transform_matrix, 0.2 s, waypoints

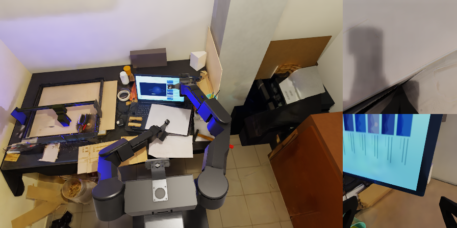R 737 -186 251, 76 -5 -64, 64 -3 77, 100. L 479 -17 23, 27 -27 -92, -70 -71 0, 0. Camera -161 -49 1335, 52 -3 -85, -9 -100 -3
right matrix: 0.055 0.642 0.765 0.737 0.998 -0.028 -0.048 -0.186 -0.010 0.766 -0.643 0.251; gripper: 0.100
left matrix: 0.657 -0.704 0.271 0.479 -0.650 -0.711 -0.269 -0.017 0.382 0.001 -0.924 0.023; gripper: 0.000

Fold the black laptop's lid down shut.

right matrix: 0.055 0.643 0.764 0.737 0.998 -0.029 -0.047 -0.186 -0.008 0.765 -0.644 0.251
left matrix: 0.661 -0.701 0.267 0.477 -0.648 -0.713 -0.268 -0.016 0.379 0.004 -0.925 0.023
